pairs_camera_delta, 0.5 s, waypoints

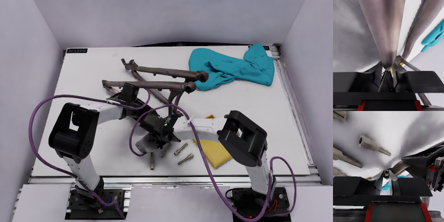R 1 74 1021, -13 10 99, -63 -78 -1, 18. L -53 29 1055, 45 12 88, 51 -85 -15, 30. Camera 953, -2 -51 -86

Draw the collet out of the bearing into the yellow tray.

R: position x=-31 y=+29 z=-23 rotation rx=+1.8 ry=-2.1 rz=+0.5 grip=-18 | L: position x=+2 y=-3 z=+2 rotation rx=-0.3 ry=-0.1 rz=-0.4 grip=-30
